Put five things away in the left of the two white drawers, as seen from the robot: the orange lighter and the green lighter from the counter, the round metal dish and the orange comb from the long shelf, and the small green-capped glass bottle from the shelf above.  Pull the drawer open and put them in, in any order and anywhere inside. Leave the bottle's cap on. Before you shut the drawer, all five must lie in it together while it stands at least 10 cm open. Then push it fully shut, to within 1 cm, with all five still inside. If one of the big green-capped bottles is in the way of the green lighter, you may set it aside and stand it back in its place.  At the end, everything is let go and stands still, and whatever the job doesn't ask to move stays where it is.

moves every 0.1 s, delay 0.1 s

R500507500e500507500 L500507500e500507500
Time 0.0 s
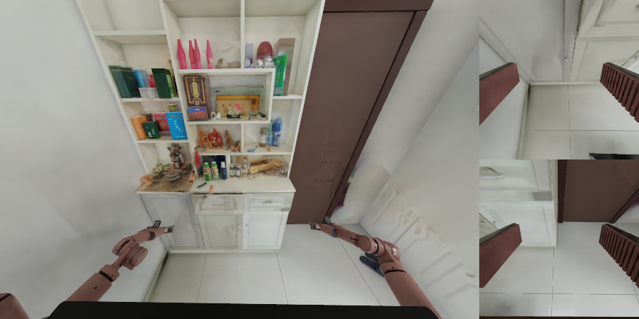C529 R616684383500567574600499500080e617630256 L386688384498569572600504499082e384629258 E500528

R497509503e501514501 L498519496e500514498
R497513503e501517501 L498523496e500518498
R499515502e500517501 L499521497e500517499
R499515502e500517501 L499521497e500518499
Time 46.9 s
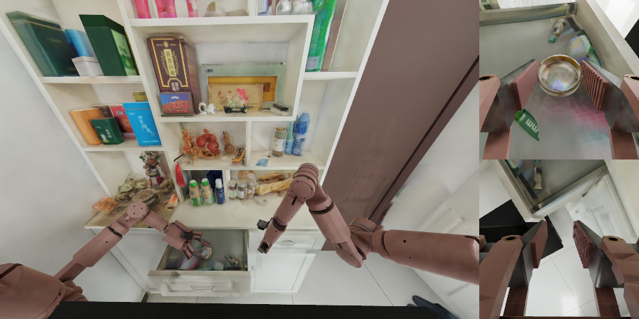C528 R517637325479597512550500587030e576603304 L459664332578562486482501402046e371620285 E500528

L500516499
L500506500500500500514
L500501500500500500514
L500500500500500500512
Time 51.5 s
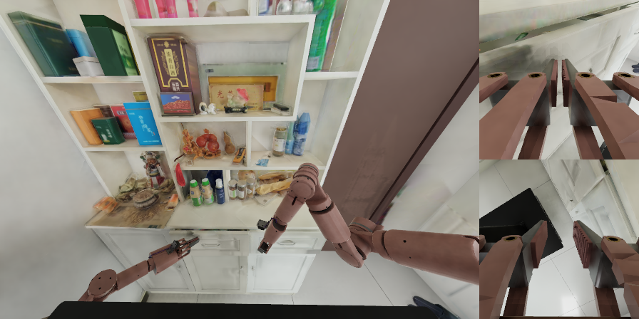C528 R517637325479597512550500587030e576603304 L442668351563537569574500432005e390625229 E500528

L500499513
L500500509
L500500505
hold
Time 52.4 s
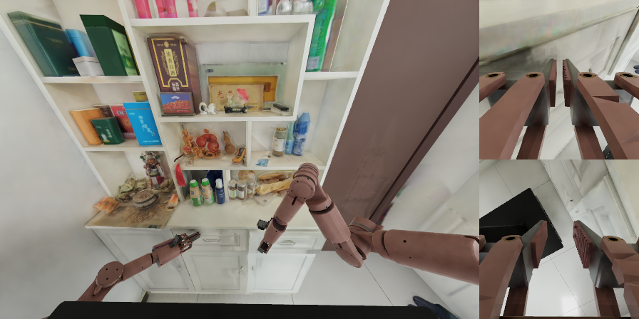C528 R517637325479597512550500587030e576603304 L441667355563537569574501433009e390626232 E500528

L498496474499500500516
L498497473500500500525
L498497473500500500517
L498498478499500499518
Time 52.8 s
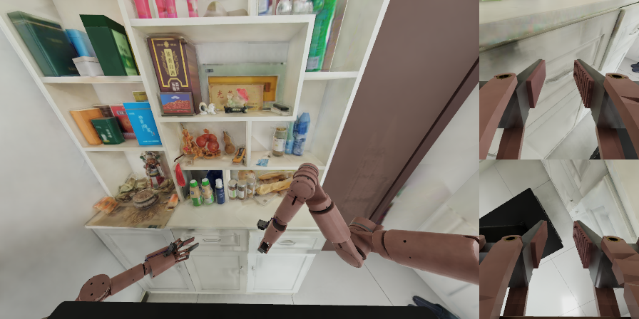C528 R517637325479597512550500587030e576603304 L441665344563537569574501432036e390623223 E500528

L499499483499500499509
L500500492500500500505
L500500498
hold
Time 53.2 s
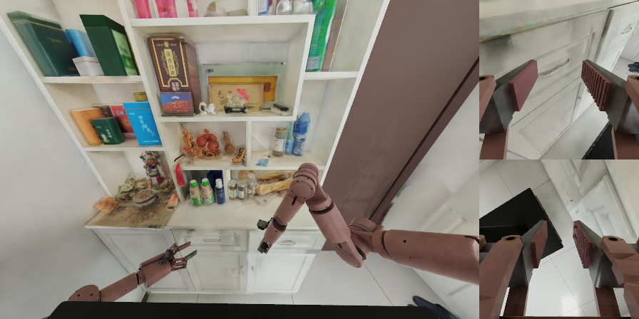C528 R517637325479597512550500587030e576603304 L440665339563537568574500432049e389620218 E500528

hold
hold
hold
hold
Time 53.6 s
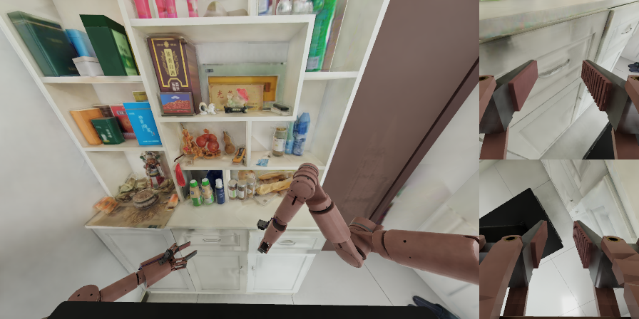C528 R517637325479597512550500587030e576603304 L440665339563537568574500432049e389620218 E500528

hold
hold
hold
hold
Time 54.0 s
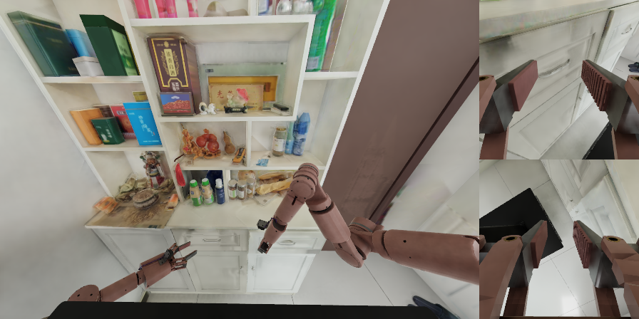C528 R517637325479597512550500587030e576603304 L440665339563537568574500432049e389620218 E500528

hold
hold
hold
hold
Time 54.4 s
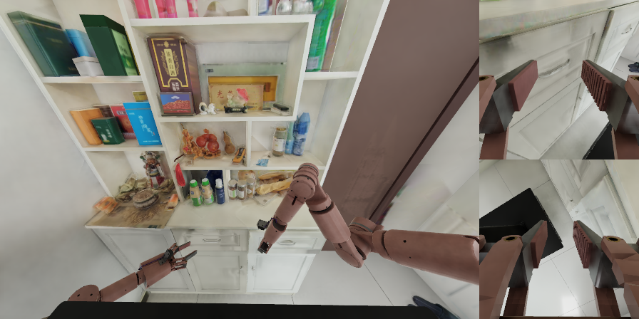C528 R517637325479597512550500587030e576603304 L440665339563537568574500432049e389620218 E500528

done
